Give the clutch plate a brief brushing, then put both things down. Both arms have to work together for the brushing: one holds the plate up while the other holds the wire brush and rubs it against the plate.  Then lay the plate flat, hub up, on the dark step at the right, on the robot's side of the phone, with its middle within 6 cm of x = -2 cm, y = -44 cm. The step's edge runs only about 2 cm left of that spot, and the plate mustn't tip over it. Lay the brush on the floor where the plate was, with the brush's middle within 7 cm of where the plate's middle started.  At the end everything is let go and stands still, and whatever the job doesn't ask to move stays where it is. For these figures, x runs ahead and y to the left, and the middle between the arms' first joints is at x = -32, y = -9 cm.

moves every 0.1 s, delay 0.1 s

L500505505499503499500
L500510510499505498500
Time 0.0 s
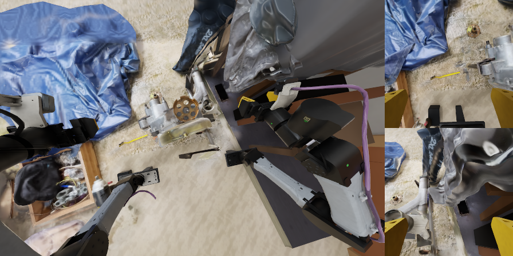C582 R564589289483554583598499521093 L416593260492589544599501517093

L500519520498510497500
L501526527498514496500
L501530533499517495500
L501530535500519494500
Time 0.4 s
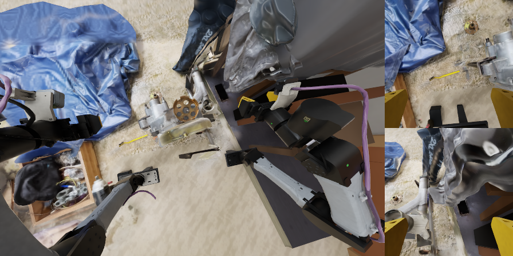C582 R564589289483554583598499521093 L415600265497591540600499509093

L501529536502520494500
L501529536503520494500
L501530534504520494500
L501530534505520494500
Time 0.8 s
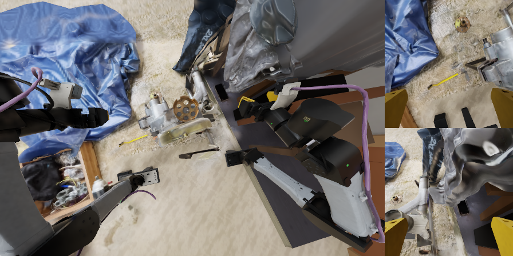C582 R564589289483554583598499521093 L415610275509592537599494491093

L501531533506520493500
L501531533506520493500
L502532533506519493500
L503532532507519493500
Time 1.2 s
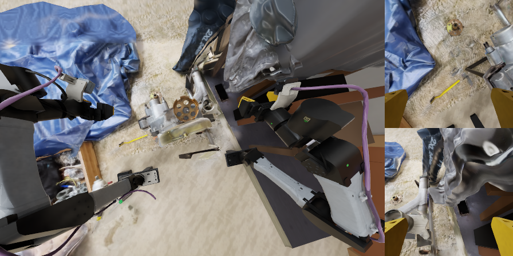C582 R564589289483554583598499521093 L415621285521591536596489474093

L503530532509519493500
L503529532510519493500
L503529532511519494500
L503529533511518494500
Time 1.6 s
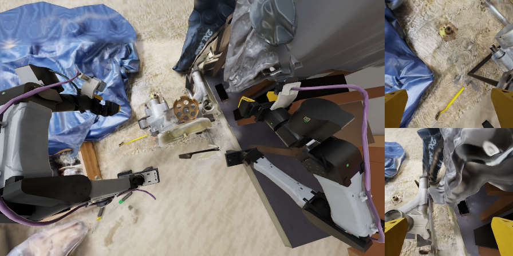C582 R564589289483554583598499521093 L415633293532589534589485457093

L504527534512518494500
L505525534513518494500
L506525534514518495500
L508525532515518495500
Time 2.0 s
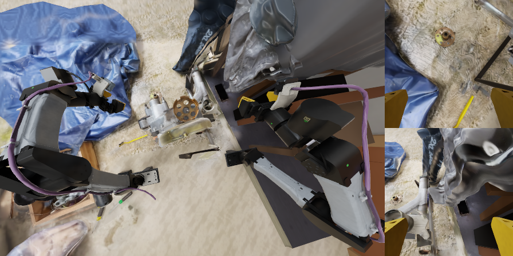C582 R564589289483554583598499521093 L416646301541585533581484443093

L510527532515518495500
L511528531515518494500
L514529531515517494500
L517529530514517495500
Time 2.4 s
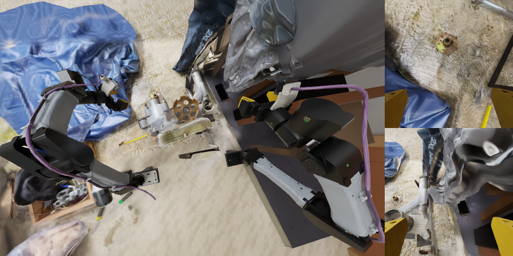C582 R564589289483554583598499521093 L416657309548581535571488431093

L522528528514516495500
L524527528513516495500
L526527527512514495500
L527528526511513495500
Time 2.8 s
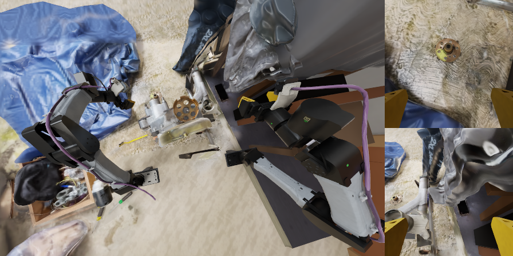C582 R564589289483554583598499521093 L420669316554577535561494421093

L531527525509511495500
L534525524508509495500
L536524524507507495500
L536524523506505494500
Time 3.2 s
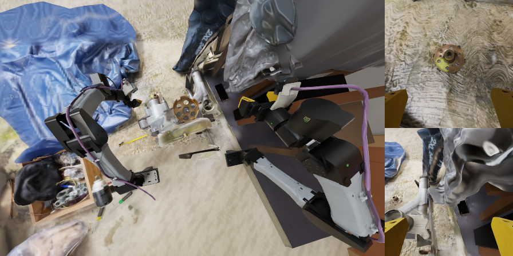C582 R564589289483554583598499521093 L427679322557574535553499415093

L534526522504504494500
L531528521503502494500
L523519515502501494500
L520518512501501495500
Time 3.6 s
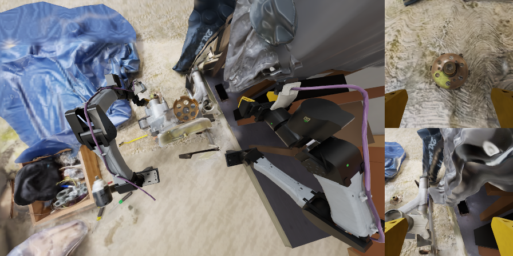C582 R564589289483554583598499521093 L436688327559573535549502413093

L518517511501500495500
L518519511501500495500
L517517506500501495500
L515516505499501495500
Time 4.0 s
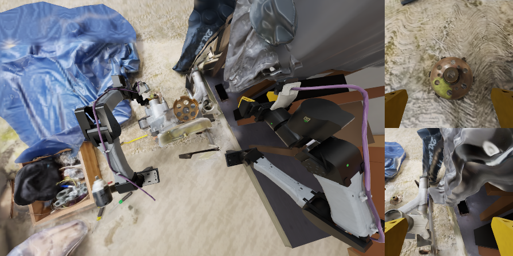C582 R564589289483554583598499521093 L440694330560572536549503413093

L513512505500501495500
L512511505500500496500
L513511503500501496500
L513511503500501496500
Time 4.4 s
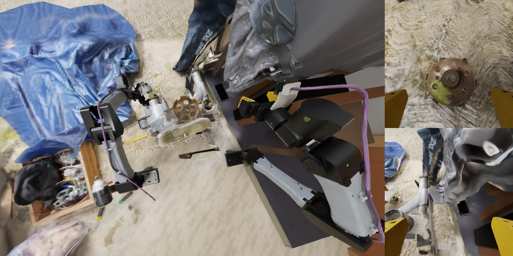C582 R564589289483554582598499521093 L441697331560571536549503413093

L513512502499501496500
L512512502499501496500
L511511502499500496500
L510508502499500496500
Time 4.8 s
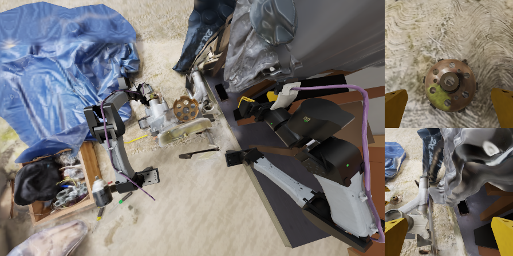C582 R564589289483554582598499521093 L443700331560571536549503413093

L509506501499501496500
L508504501499501496500
L508504500499501496500
L508504499499501496500
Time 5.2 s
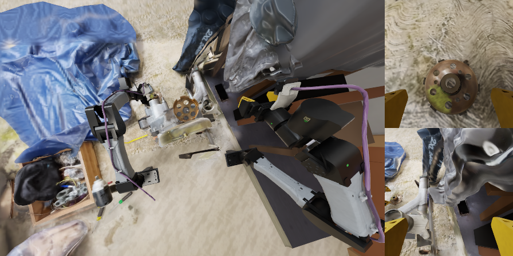C582 R564589289483554582598499521093 L443701332560571537549503413093

L508505499499501496500
L508504499499501496500
L507501499499501497500
L505499500
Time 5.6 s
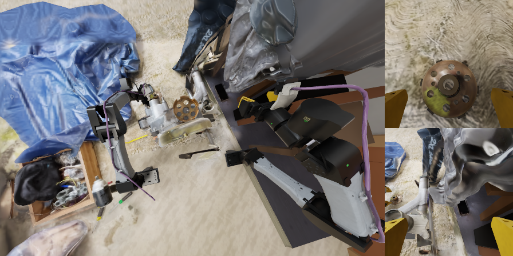C582 R564589289483554582598499521093 L444702332562570536549501413093

L502497501
hold
hold
L499501498
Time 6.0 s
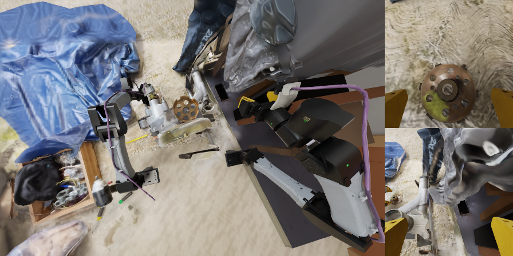C582 R564589289483554582598499521093 L445702332563569536548501412093

L499501498
L499501498
L499501498
hold
L499501499
L499501498
hold
L499501499
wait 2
L500509501
L502516503
L504523505
L507525505
L507519506
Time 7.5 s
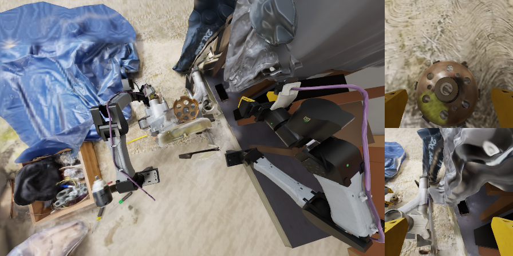C582 R564589289483554582598499521093 L446707332563569534548499412093

L508512509
L505504510504500501500
L503499511504500501500
L501498510504499501500
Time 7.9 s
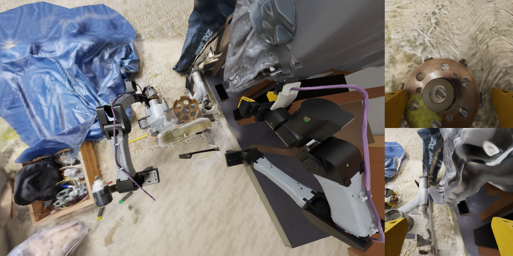C582 R564589289483554582598499521093 L447711331564570533548497412093

L501498509504500501500
L501499508503500501460
L501499507503500501460
L501499506503500501460
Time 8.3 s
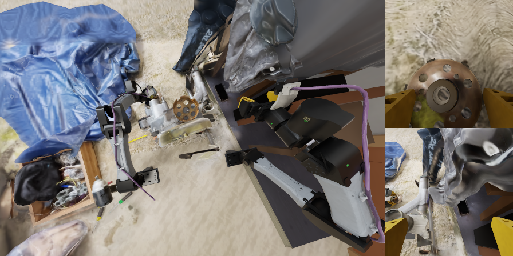C582 R564589289483554582598499521093 L447711332564569534548498413065

L501500504502500501460
L501501502501500501460
L501501500500500501470
L501501500500500501470
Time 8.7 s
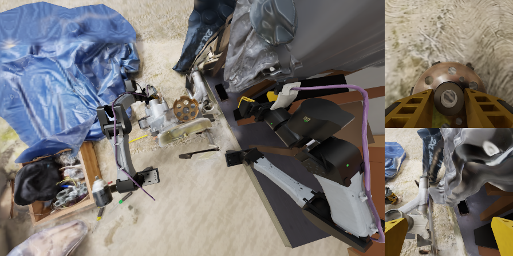C582 R564589289483554582598499521093 L447711334563569535549500413031

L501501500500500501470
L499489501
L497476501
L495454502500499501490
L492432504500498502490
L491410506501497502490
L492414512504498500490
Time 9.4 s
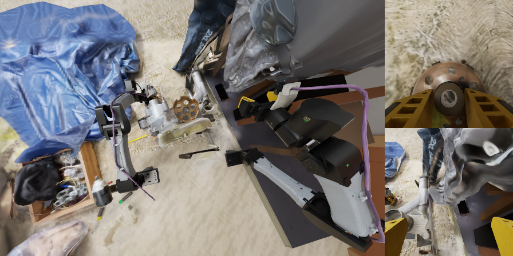C582 R564589289483554582598499521093 L447708331562572533549497413031

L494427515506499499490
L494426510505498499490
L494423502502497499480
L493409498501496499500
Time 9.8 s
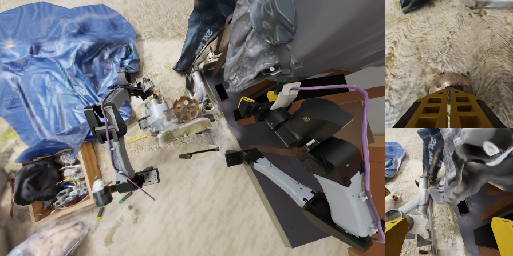C582 R564589289483554582598499521093 L446692335560571537551502414000

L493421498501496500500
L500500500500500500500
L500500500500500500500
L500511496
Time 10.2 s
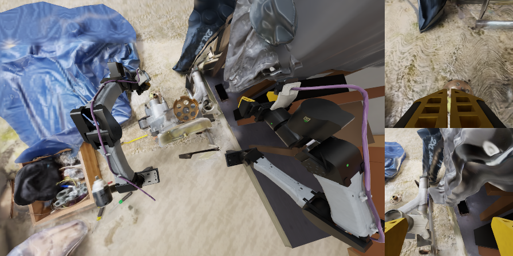C582 R564589289483554582598499521093 L445676338560569541552506415000

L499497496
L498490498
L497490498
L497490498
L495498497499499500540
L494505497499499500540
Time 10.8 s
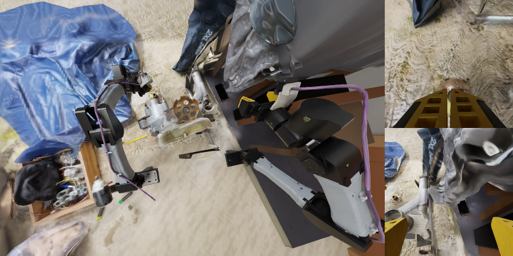C582 R564589289483554582598499521093 L446680337560570539552504414007

L492518495498499500540
L490531494497499500540
L490540493497499500540
L490545492497499500527
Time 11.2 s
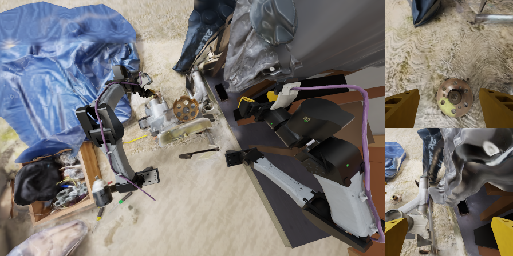C582 R564589289483554582598499521093 L446682337560570539552503414074

L489539493498499500512
L489526496
L488521497
L488520497
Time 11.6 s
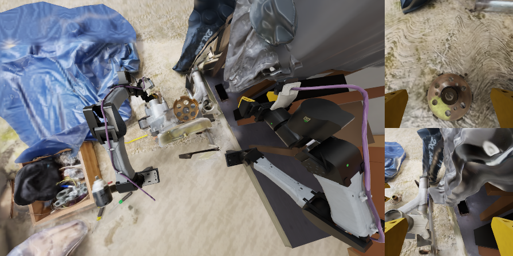C582 R564589289483554582598499521093 L446692335560571537552500414092

L488522495
L489524494
L489523493498499501500
L489522493
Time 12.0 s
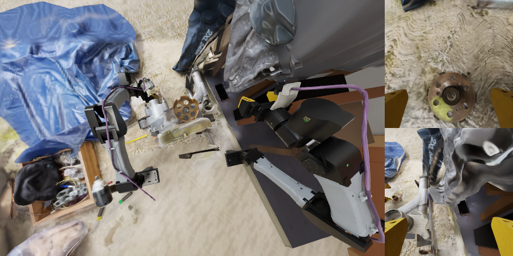C582 R564589289483554582598499521093 L446694336560571537552501415092

L489521494
L489519495
L489515496
L489512497
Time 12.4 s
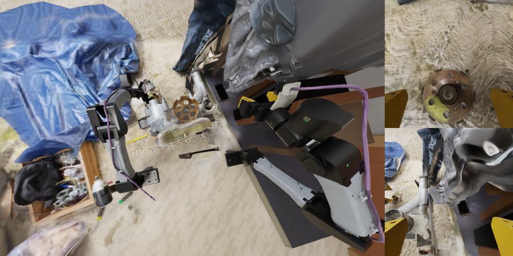C582 R564589289483554582598499521093 L446698334560571536552500415092

L489510498
L489510497
L489510497
L490510497
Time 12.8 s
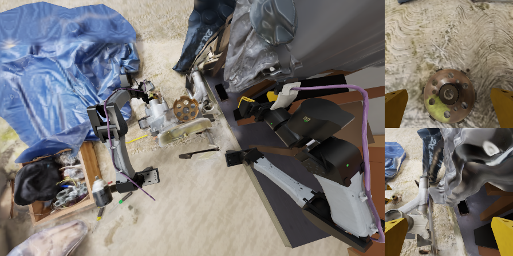C582 R564589289483554582598499521093 L445698335560571537552500415092

L494508497
L498504498
hold
L502499500
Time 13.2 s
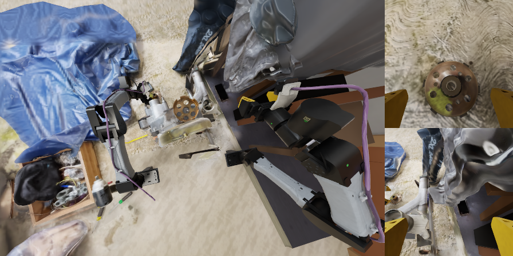C582 R564589289483554582598499521093 L442701334559572537553500415092

L502499500
L502499499
L502499500
L502499500
L502499499
L502499499
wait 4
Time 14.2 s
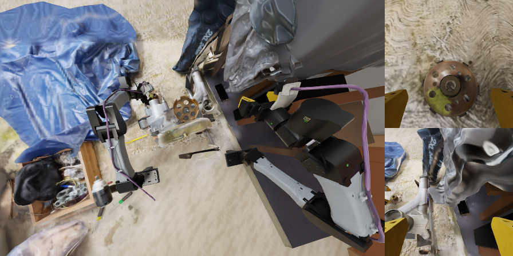C582 R564589289483554582598499521093 L443701333559572537553500415092

L500498501
L500498501
L500498501
L500498501
L500498501
L504507503
L507516504
L509523505
L512529506
L512526506500499499500
L510518508
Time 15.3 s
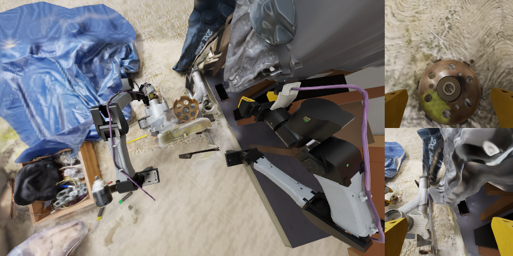C582 R564589289483554582598499521093 L444707333559572536552500415092

L505509508
L502503509
L501502508
L501502507
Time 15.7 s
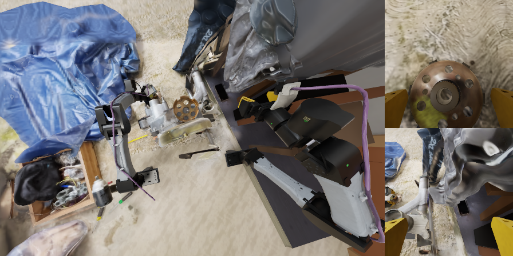C582 R564589289483554582598499521093 L446710334559571537553500415092

L502503506500499500460
L502503505500500500460
L502504503500500500460
L502504500499500500460
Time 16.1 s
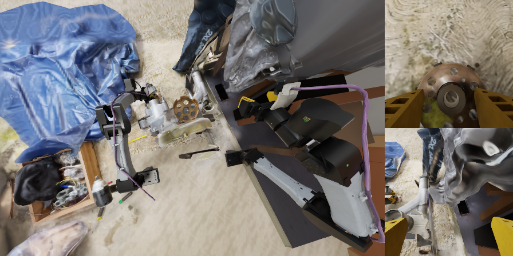C582 R564589289483554582598499521093 L446709336559571538553502415049

L502504498499500500460
L501502499499500500470
L501502499499500500470
L501502499499500500470
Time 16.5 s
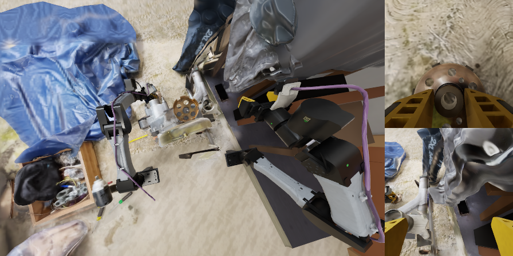C582 R564589289483554582598499521093 L446710336559571538553501415031

L499489499
L497477499
L495455500499499500490
L493433502
L492411502501498501490
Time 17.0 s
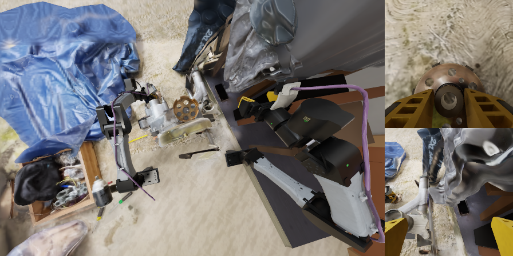C582 R564589289483554582598499521093 L446709335559572537553499415031

L493415509504498500490
L493425514508499500490
L493422514508498499490
L494416505505497499490
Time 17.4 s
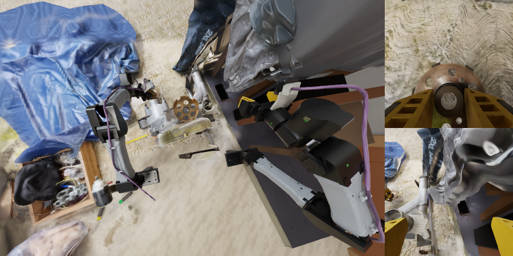C582 R564589289483554582598499521093 L445696335557574536555499416031

L494423503504498499490
L494407505506498499490
L494421507507498499490
L495414502506497499490
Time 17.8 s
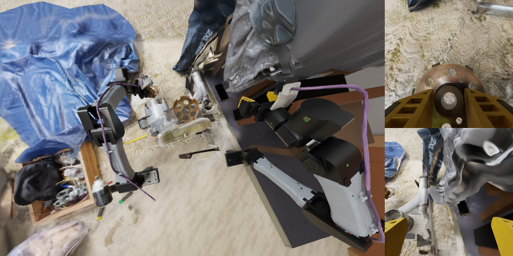C582 R564589289483554582598499521093 L445684335556574536556498417031

L495427501506498499490
L495415498507497499490
L496427499507498499490
L497416493506497499490
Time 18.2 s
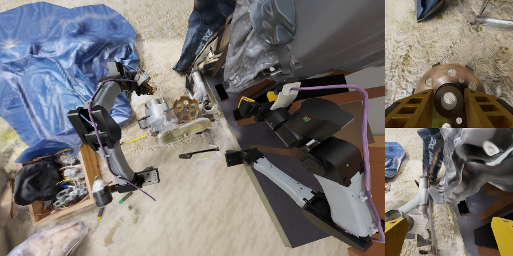C582 R564589289483554582598499521093 L444672335555574538558498418031

L497429494506498499490
L497418489506497499490
L497430492506498499490
L498420485506497500490
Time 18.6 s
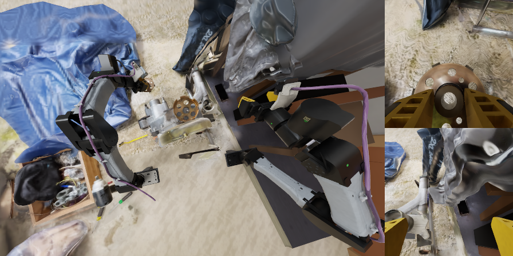C582 R564589289483554582598499521093 L444660334554574540560499420031

L498410481507497500490
L498420483507497500490
L500412479508497499490
L500432483506498499490
